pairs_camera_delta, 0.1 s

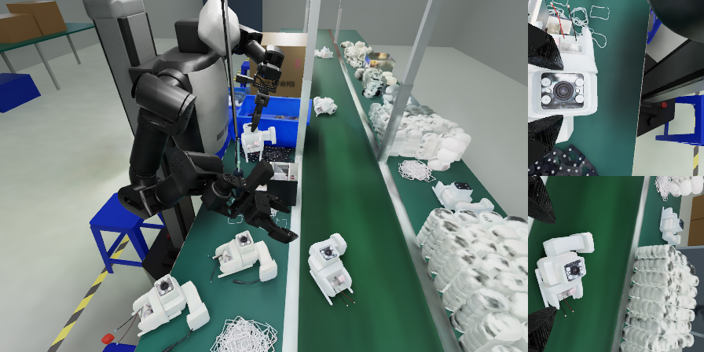R 91 141 745, 80 40 45, 15 60 -79, 92. L -52 -215 1171, -32 85 42, -5 -46 89, 54. Camera 819, 0 -78 -62

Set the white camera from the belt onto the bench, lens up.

L: position x=-11 y=+9 z=+6 rotation rx=+0.0 ry=+1.6 rz=+1.9 grip=-41
